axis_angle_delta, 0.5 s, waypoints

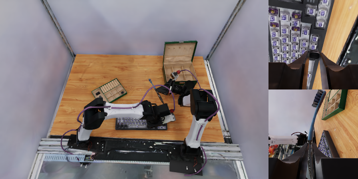R 354 -115 134, 21 98 2, 29 -4 -96, 9. L 139 -101 63, 8 -32 -94, -96 -27 1, 19. Camera -146 -47 954, 50 9 -86, 13 -99 -3

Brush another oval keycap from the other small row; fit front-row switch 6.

right position: 0.1 -0.2 0.0; rotation: -0.05 -0.06 -1.00 0.4; gripper: 0.0
left position: 0.1 0.4 -1.7; rotation: 0.91 0.40 0.10 1.8; gripper: 0.0
